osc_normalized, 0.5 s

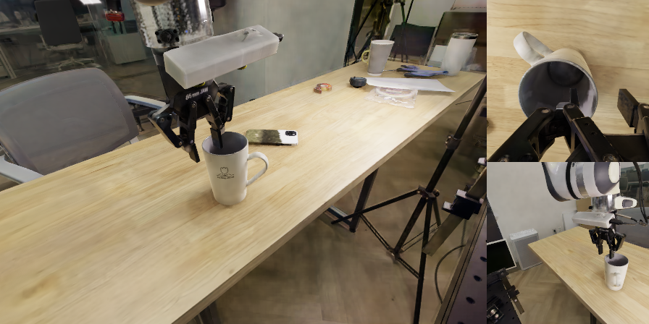R 515 25 135, 0 -7 -100, 1 100 -7, 42. Camera 214 208 351, 61 -54 -58, -69 -72 -5

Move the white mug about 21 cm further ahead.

[0.002, -0.010, -0.107, 0.000, 0.000, 0.000, 0.03]
